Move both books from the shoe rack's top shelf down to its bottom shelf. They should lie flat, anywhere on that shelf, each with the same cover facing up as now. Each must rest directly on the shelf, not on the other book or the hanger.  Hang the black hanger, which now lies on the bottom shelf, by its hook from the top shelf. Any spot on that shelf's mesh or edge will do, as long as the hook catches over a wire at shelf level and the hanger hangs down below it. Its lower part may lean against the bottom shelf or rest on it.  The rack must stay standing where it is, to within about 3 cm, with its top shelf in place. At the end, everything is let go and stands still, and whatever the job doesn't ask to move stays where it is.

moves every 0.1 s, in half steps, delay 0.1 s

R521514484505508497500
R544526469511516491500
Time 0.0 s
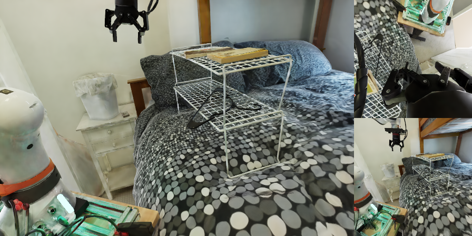C526 R454513437481598489402482512088e395450349

R564538455516522487500
R550530456513518490500
R547530450515520489500
R550532450517520486500
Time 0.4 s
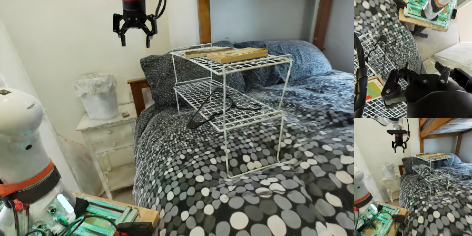C526 R463518432483599496403485520088e394450345

R558538447518524481500
R542530457514518486500
R541534454514520486500
R546538455514522486500
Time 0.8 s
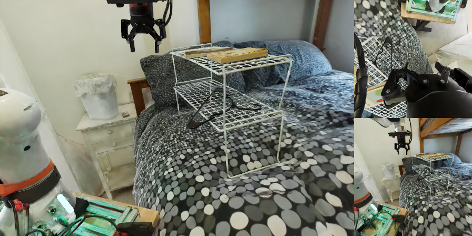C526 R471523426489599504405488528088e392451340

R557546451516524484500
R544540456513520487500
R544542456513518487500
R547546456514518486500
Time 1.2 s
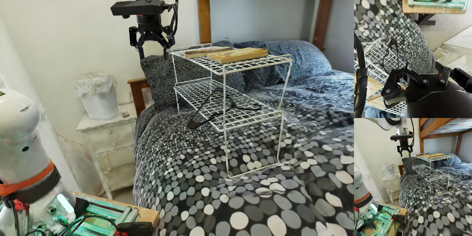C526 R480529421495599512408491537088e390451336

R551548454514518486500
R552556450513518487500
R552558450513518487500
R553560453513516487500
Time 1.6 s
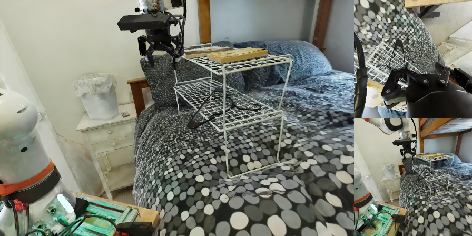C526 R488538415501598518411493546088e390452334

R554562451513516487500
R555564453512514486500
R554562454512512486500
R541548467509508489500
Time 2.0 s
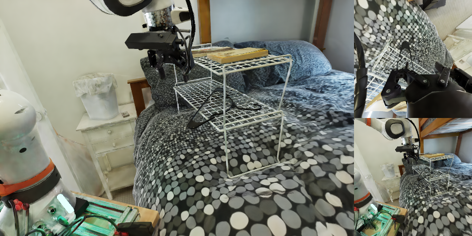C526 R496547408509597524416494553088e390452333

R536542473506506492500
R534536479506506492500
R531532482508506494500
R530530483508504494500
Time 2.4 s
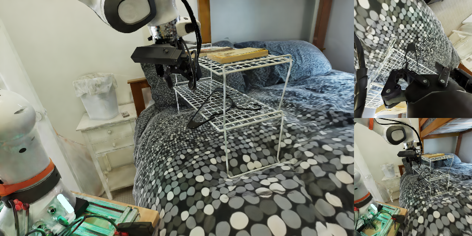C526 R501552404513596526418496557088e392452334

R526524485507504495500
R520520488505502494500
R518516491504502495500
R516516493504502495500
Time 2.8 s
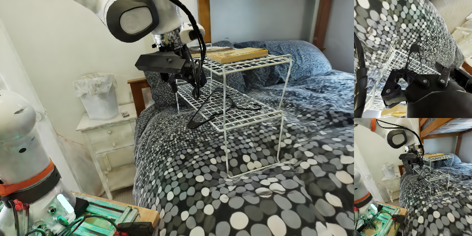C526 R503556402515595527419496559088e393452335

R518516491505502497500
R518516491505500497500
R514512493
R510506498
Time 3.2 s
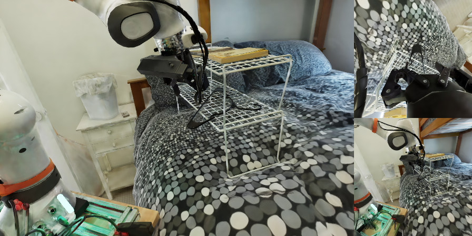C526 R505558400516595528420496560088e394451336

R507502504
R506500505
R506500505
R505500504
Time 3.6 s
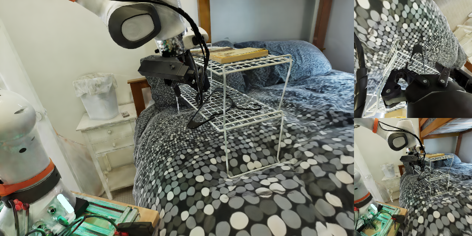C526 R505558400516595528420496560088e395451336

R503500503
hold
hold
hold
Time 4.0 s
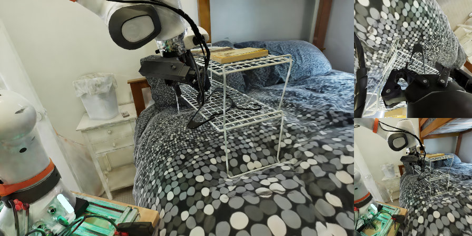C526 R506558401517594529420496560088e395451336

hold
hold
R500530500
R500560500
R501570498
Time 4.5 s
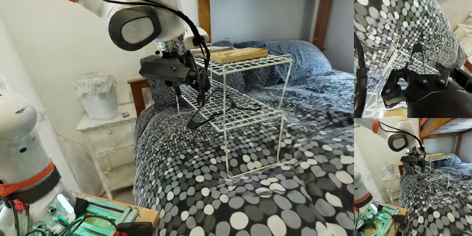C526 R506560401517594530420495559088e396451338

R501584498498500499500
R506590500
R506576500
R506570500
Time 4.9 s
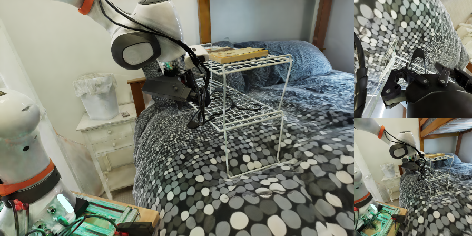C526 R505573401517593531420495560088e402451343

R507562498
R506558500
R507558498
R507540498
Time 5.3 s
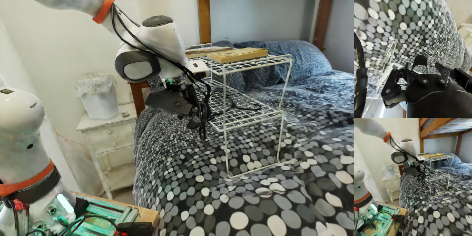C526 R505582401517593531420494560088e407451350

R508524499
R509506502
R512496505
R510492506500500497460
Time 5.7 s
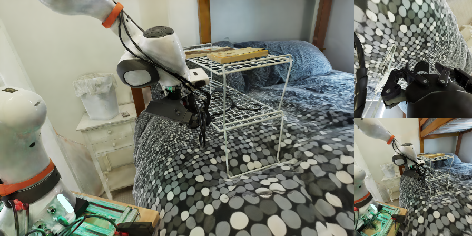C526 R505586400517594529420496560088e409452356

R509492505501500498460
R506494505501500498460
R502496504500500500460
R500498503500500500460
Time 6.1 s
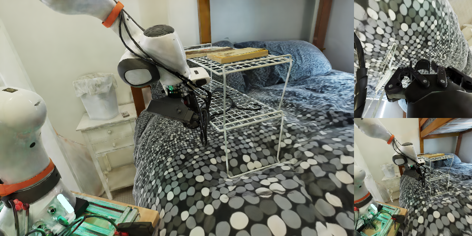C526 R506585401518594530420497560057e409452356

R499500502500500500460
R499502502500500500460
R499502502500500500460
R499502502500500500460
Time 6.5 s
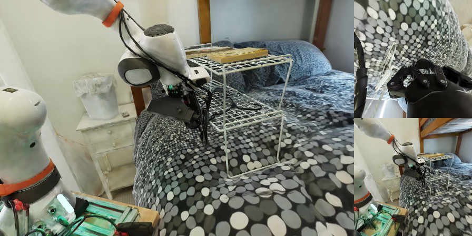C526 R506584401518594530420497560051e408452355

R498502499
R498502499
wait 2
R489478501
R477454502
R448450512501496498490
R418454523507490495490
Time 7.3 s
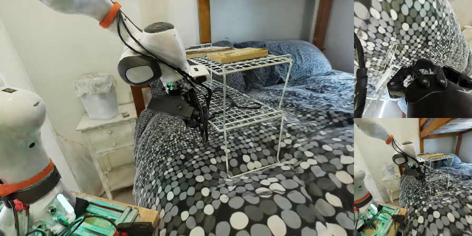C526 R506582401519595527419500559051e407451352

R402462530509488495490
R395470532512486492490
R392474532511486491490
R392478532511486491490
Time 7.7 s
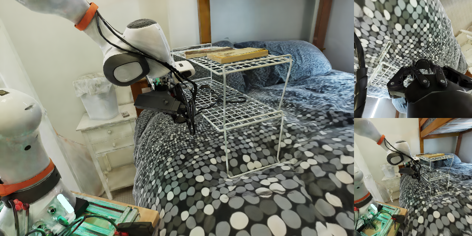C526 R493580406518594530414500551051e400451342

R415480523508490491490
R417480524508490491490
R417480527508490491490
R409480534506488490490
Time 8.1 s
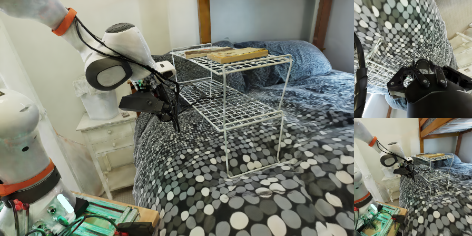C526 R481579411519592534411502545051e394452336

R427482525505492491490
R430478530503492487490
R431476536500492484490
R426476545498492480490
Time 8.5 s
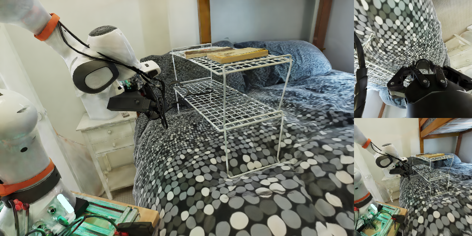C526 R470577417521591536408506538051e389452333

R440480534497494485490
R444480536499494483490
R444478539498494480490e491512458
R432474553500492479490e481508473
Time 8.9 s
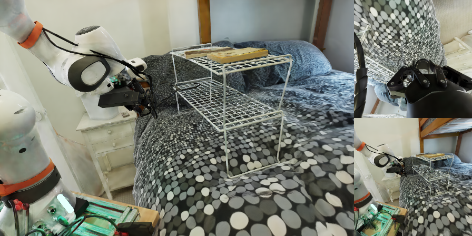C526 R463576423526591534407515532051e385452333

R438478549503494484490
R437478554500496479490
R444478555496500473490
R458480541495502475490
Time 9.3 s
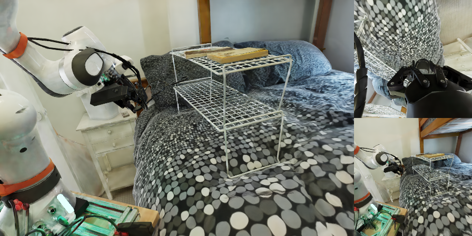C526 R453573433533588535407524527051e381453334

R470482535493506465490
R483480533492512457490
R486476538491516448490
R485476542489516441490
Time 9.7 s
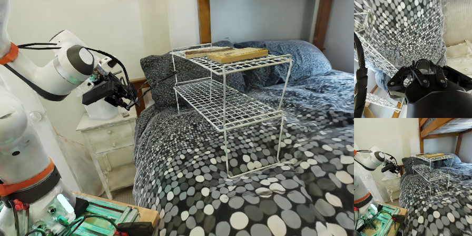C526 R446572440546583531412538527051e369454343

R494476542489518436490
R505472538488520433490e422528552
R524466543490522434490e460518560
R534462552493522437490
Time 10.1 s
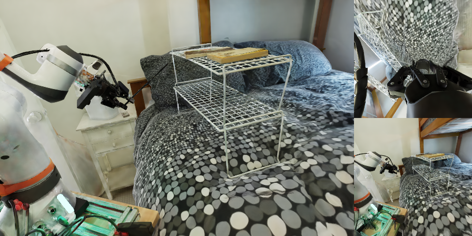C526 R442571446569569521428564527051e357457353

R554468569495522446490
R568476575499522455490
R573484572500522466490
R569488563502520473490
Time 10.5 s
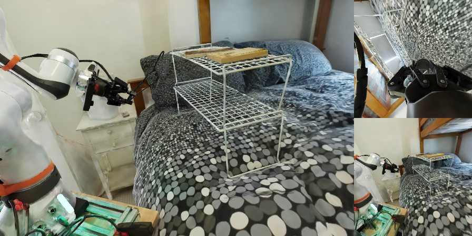C526 R448567454587549511450582530051e357458365

R560488556502516478490
R550488547505512481490e559498570
R543484539504508483490e532506555
R537484531506506484490
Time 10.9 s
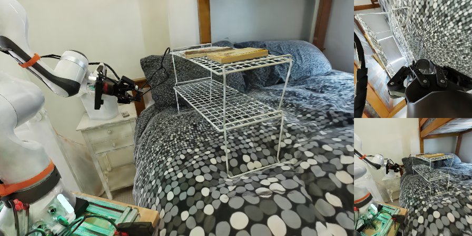C526 R454568460590543504458585531051e364458377

R532482524506506484490
R530482523504506483490
R530480520503506481490
R531480519504506480490
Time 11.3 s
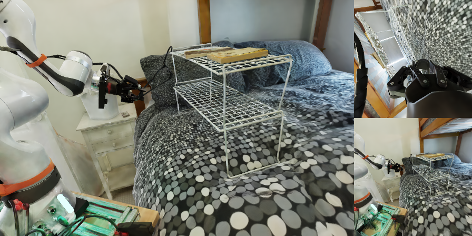C526 R456568463591541503460586532051e365459381

R530482514503506481490
R525482508504506483490
R520484504504504485490
R516486503505504488490
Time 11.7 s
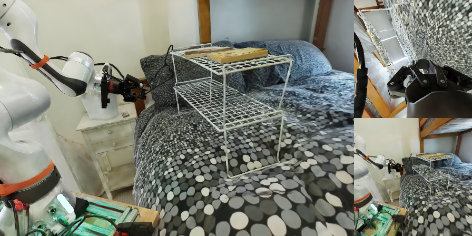C526 R458567465593538502463587532051e364461384

R514486502505504488490
R514488502505504488490
R513488503503504490490
R509492502504502493490
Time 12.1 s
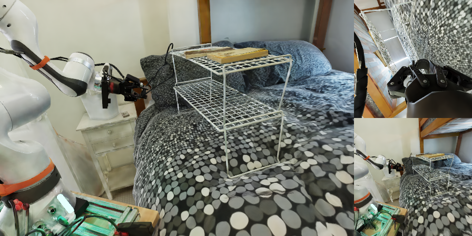C526 R459566465594535501467588533051e362462385

R506494502
R503496500
hold
hold
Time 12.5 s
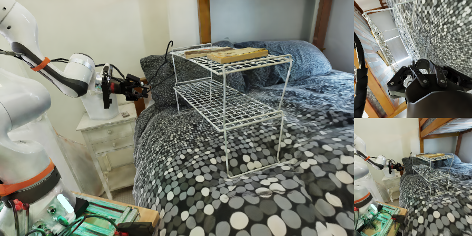C526 R460565465595533501469589535051e361463386

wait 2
R509516502
R519530505502498501490
R520540507
R518544510
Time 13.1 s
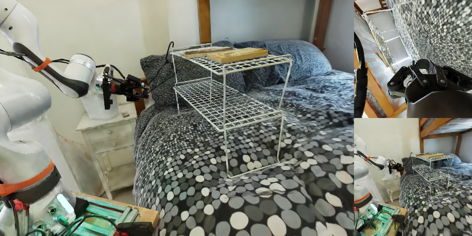C526 R462568464594533500469588535051e361464388

R512542510
R505540512501494498490
R509538511501490496490
R516536508499488492490
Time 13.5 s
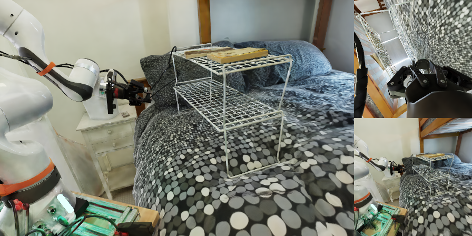C526 R463573464594533501469588536051e359468393

R526534506497486487490
R530532502499488486490
R528530500497488487490
R520522501498490490490
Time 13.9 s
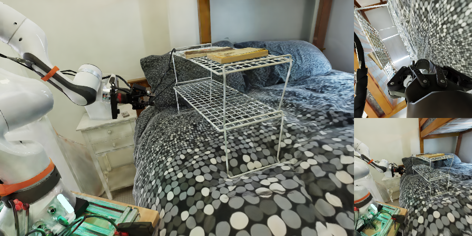C526 R466577464596527505473590534051e355473397

R516520503498490493490e465544526
R513518503500492494490
R515518504500492494490
R516518503498492493490
